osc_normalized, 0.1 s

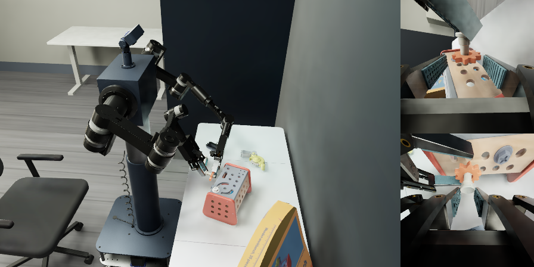R 364 -106 132, 49 -9 -86, -32 -94 -9, 26. L 418 -109 127, -18 -90 -41, -3 42 -91, 66. Camera 478 -1311 1198, -9 82 -56, 99 11 0

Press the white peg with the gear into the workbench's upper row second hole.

[0.000, 0.000, 0.000, 0.000, 0.000, 0.000, 0.73, -0.007, -0.010, 0.001, 0.000, 0.000, 0.000, -0.61]
